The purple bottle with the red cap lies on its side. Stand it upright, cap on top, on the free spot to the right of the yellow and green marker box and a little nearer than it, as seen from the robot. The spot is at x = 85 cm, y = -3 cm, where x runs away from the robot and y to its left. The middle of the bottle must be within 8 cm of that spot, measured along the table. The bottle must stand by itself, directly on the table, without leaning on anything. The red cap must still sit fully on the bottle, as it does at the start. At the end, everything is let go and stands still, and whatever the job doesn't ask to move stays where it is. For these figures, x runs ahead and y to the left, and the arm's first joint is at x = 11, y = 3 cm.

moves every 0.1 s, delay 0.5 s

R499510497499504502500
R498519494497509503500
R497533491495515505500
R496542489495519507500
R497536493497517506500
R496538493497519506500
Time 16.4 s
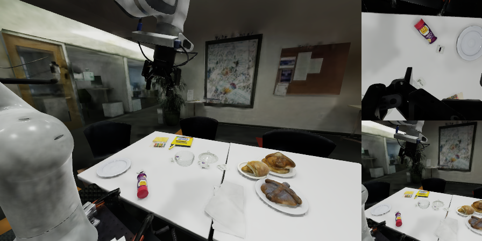C516 R478513372471596504413472542089e413447285

R495540493496521507500
R496531495497517505500
R495534495497519506500
R495537495496521507500
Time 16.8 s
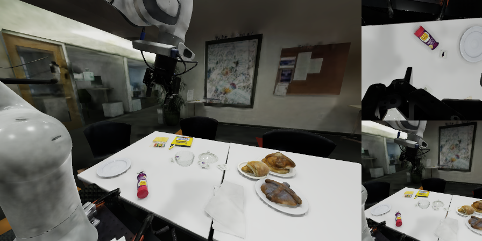C516 R477523369466594502422471555089e413446286

R494542493495524508500
R494546492494526508500
R495547493494526509500
R494546494494527509500
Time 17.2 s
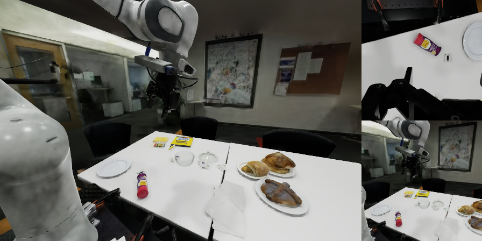C516 R476533366461592502433470568089e413446288

R494544494494527509500
R494542495493527508500
R495541495493527508500
R495540496493527508500
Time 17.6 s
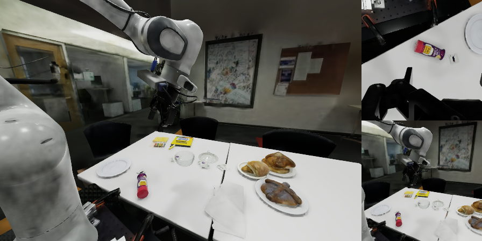C516 R474545363455589506453471583089e415445291

R495539496493527509500
R495538497493527509500
R495537497493527509500
R495536498493527509500
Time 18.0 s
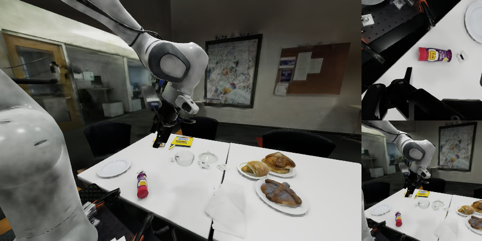C516 R472558361449585511478475594089e418444295

R495534498492527509500
R495534498492526509500
R495532499492526509500
R495532499492527509500
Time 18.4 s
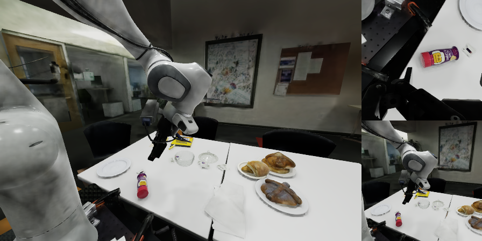C516 R469569359445582518504481598089e422443300

R495531500492527509500
R496530500491527508500
R496528500491526508500
R496527500491526509500
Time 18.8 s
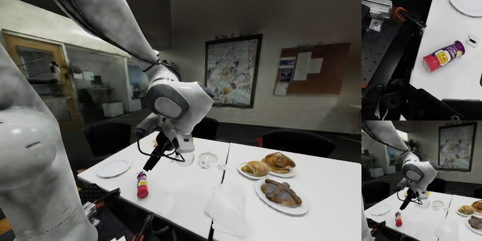C516 R467578359443578526529490595089e428443304

R495525501491526509500
R495525501491527509500
R495524501491527509500
R495523502491526509500
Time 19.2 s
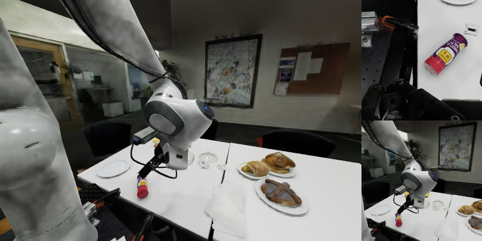C516 R465587359444575534552501585089e434444309

R495521503491526509500
R495520504491526509500
R496515504493519506500
R495513504493517505500
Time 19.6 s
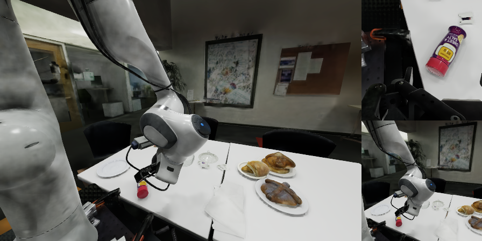C516 R463593360446573542571513569089e439445314

R495511504493515505500
R495510505493515505500
R495509504494513504500
R495509504495509503500
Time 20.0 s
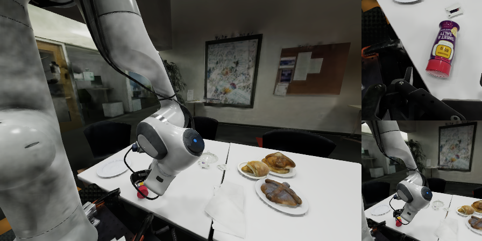C516 R462599361450571550584524549089e443446318

R494509504496506502500
R495509505497505501500
R496507504497503500500
R497505502498502500500
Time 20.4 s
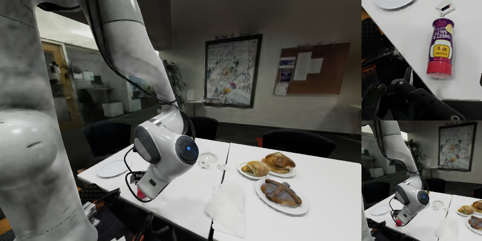C516 R461601363454571553588530536089e445447320

R498503501
R500502501
R500502502
R500502502
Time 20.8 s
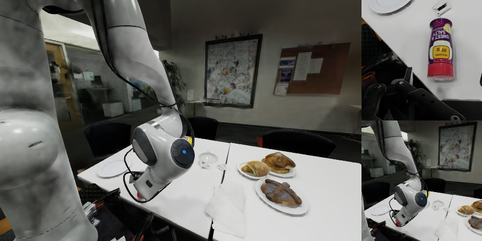C516 R460603364455571554589533532089e446448322

R499502501
hold
hold
hold
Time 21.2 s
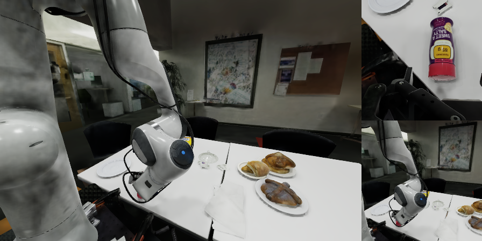C516 R459604364455571553589533531089e446448323

hold
hold
hold
hold
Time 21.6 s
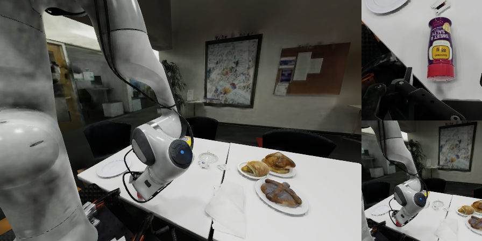C516 R459604364455572553589533530089e446448323

R496505508501500496500
R491511515503501492500
R484521521505499486500
R479529523505498483500
R481527517504497486500
R485528515503497487500
R491528516504497486500
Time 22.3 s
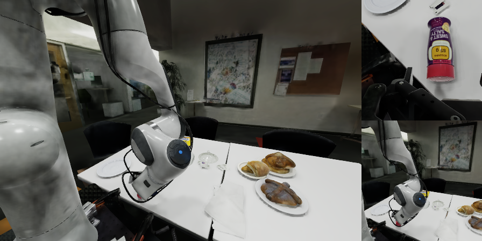C516 R459605366459573555591530528089e446448325

R496525515503498489500
R499522514502497493500
R502517512501497496500
R505512511502498498500
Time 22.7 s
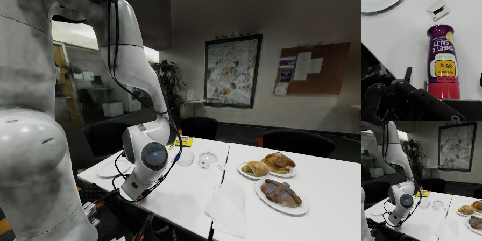C516 R452612373470576558594516529089e446450332

R505508509
R505505508
R504502508502499499500
R504501508503499499500
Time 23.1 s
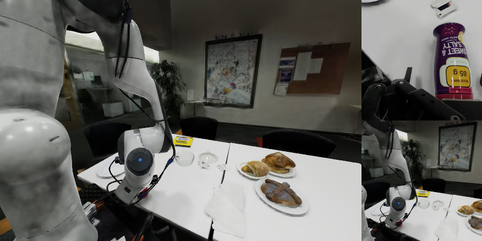C516 R449618375475577559595508530089e448454339

R504500508503499499460
R504500508503499499460
R503500507503499499460
R502500504502500499460
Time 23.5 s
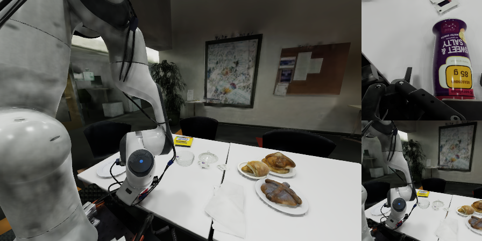C516 R450620375475578558595507530089e449455342

R501501502501500500460
R501500500500500500460
R501492500500500500460
R502485501500500500460
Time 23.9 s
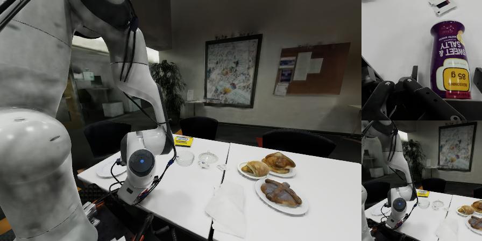C516 R450619377476577559595506531066e449456342

R509467510498497497460
R516450517495495493490
R526438528491492488490
R531431537489489483490
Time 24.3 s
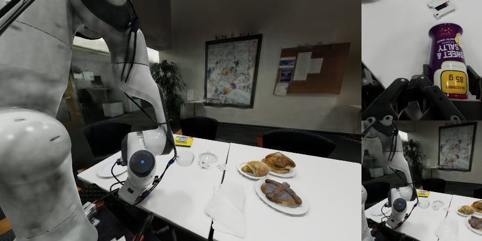C516 R450620377476577560595506531051e449455342

R527440533491491484490
R521453525493493486490
R512471510495497491490
R508485500496499495490
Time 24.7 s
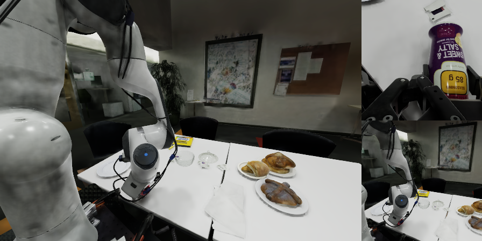C516 R454614381476580555593503536051e444452337

R506492496497501497490
R504494495
R504494495
R503494496
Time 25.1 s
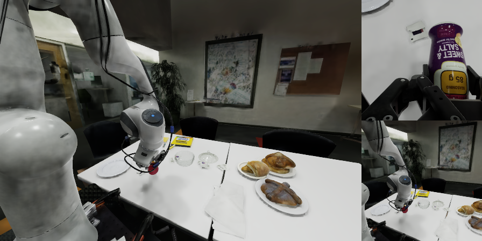C516 R460601390482586548589494545051e434446327

R502494497
R500494498
R499495498
R498497498
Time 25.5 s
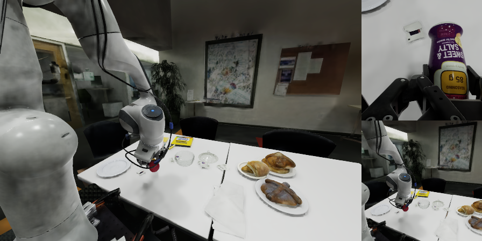C516 R462599391483587546589493545051e432445325

hold
hold
hold
R501502501
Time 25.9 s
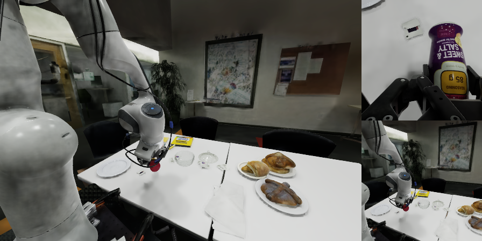C516 R462598390485588545589493545051e431445324

R501501501
R501501501
R501501501
R501501501
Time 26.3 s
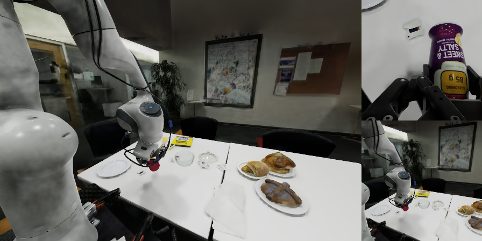C516 R462597389485588545589493544051e430445323

R501501501
R501501501
R509497510498497497490
R516493518495495494490
R525489529493493490490
R529488535492492489490
R530489538492492488490
R523495528494495492490
R524498527494495492490
R527499527493495491490
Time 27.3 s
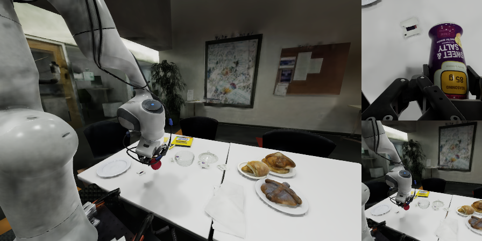C516 R466595392487590541587490549051e430445323

R532498532492494490490
R528500525494496493490
R531501525494496493490
R535502526493495492490
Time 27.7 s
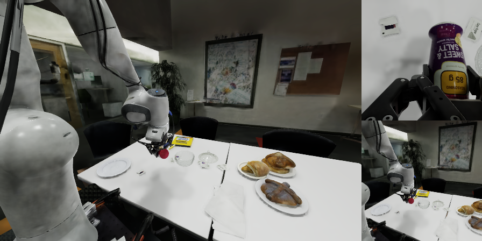C516 R473591402494594534581484557051e431445325

R538501531492494491490
R530503525493496493490
R530504525492495493490
R532505526490494493490
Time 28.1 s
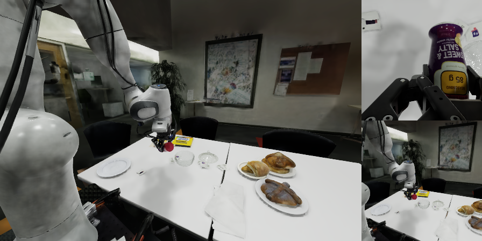C516 R479588411501596528575480563051e433447329

R537504530489493491490
R532505523491495493490
R534506524491495492490
R536508525489494491490
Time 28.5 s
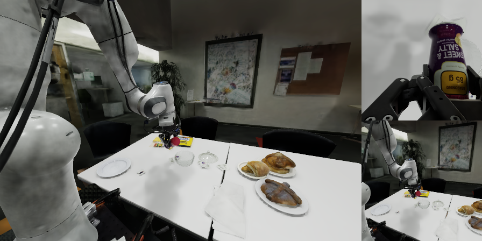C516 R488586420510597524569476569051e436449334

R540507529488493490490
R533507522490495492490
R535508523490495491490
R537509524488494489490
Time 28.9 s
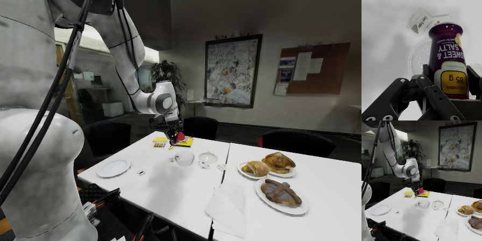C516 R495585429517597519561474575051e438452341

R539509525488493488490
R542511529487492486490
R544513531486491485490
R539513525487493486490
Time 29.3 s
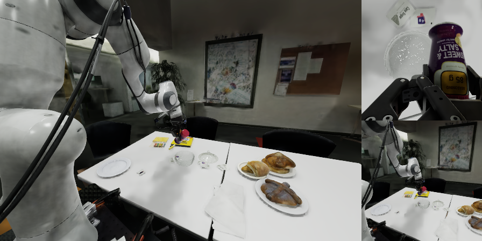C516 R502585436524596514554474580051e439456348

R540515526486491484490
R541516526484490482490
R541518526483489480490
R540520525482488479490
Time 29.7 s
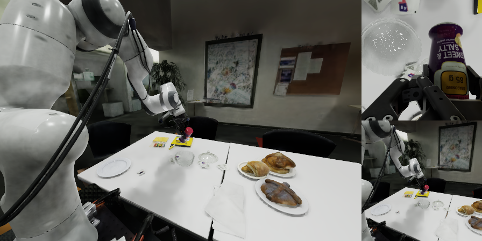C516 R511586446536593508543476587051e440462357

R537523522482488478490
R535524519482487478490
R531525514483487477490
R529525511483487477490
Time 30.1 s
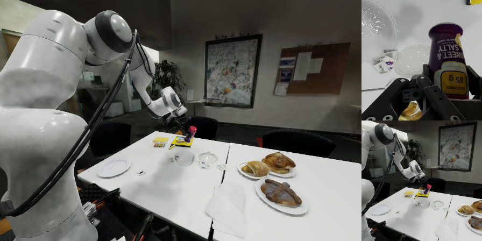C516 R519589454549587503530480593051e438472367

R524525507486491482490
R521523505490495487490
R519519502493497491490
R519511499494499493490
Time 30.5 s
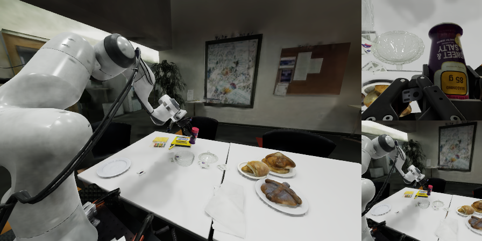C516 R526596461564576500513490599051e435483377

R517508497495500495490
R515507496496500496490
R514508495496501497490
R513507494496501497490
